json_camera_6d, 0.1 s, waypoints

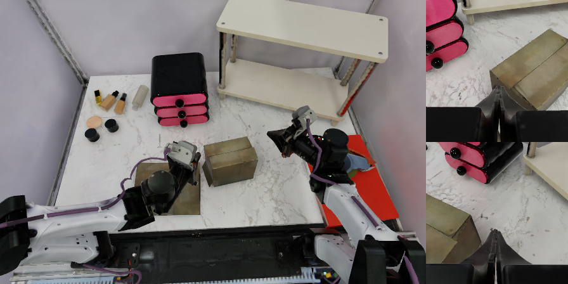R 178 -26 785, -66 -57 49, 74 -56 36, 0. L -44 38 753, 46 -71 54, 89 39 -24, 0. Camera 858, -2 -51 -86
{"right": {"position": [0.178, -0.026, 0.785], "rotation": [-0.066, -0.602, -0.796, 0.745, -0.560, 0.362], "gripper": 0.000}, "left": {"position": [-0.044, 0.038, 0.753], "rotation": [0.038, -0.591, -0.806, 0.887, 0.392, -0.245], "gripper": 0.000}}

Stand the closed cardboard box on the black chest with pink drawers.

{"right": {"position": [0.164, -0.018, 0.772], "rotation": [-0.076, -0.554, -0.829, 0.674, -0.641, 0.367], "gripper": 0.000}, "left": {"position": [-0.058, 0.028, 0.752], "rotation": [0.017, -0.564, -0.825, 0.927, 0.318, -0.199], "gripper": 0.000}}
